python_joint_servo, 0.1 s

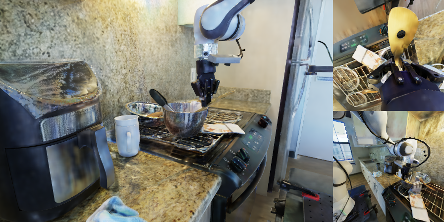R joints 101 -16 -120 -121 -17 123 12, 505 -196 163, -8 4 -100, 37 93 0, 18. Camera 220 542 335, 52 -82 -25, -84 -54 0
arm.servo_j([1.765, -0.285, -2.095, -2.105, -0.297, 2.142, 0.206])
arm.gripper.move(0.018)

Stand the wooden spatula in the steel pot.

arm.servo_j([1.820, -0.376, -2.135, -2.040, -0.353, 2.148, 0.240])
arm.gripper.move(0.000)
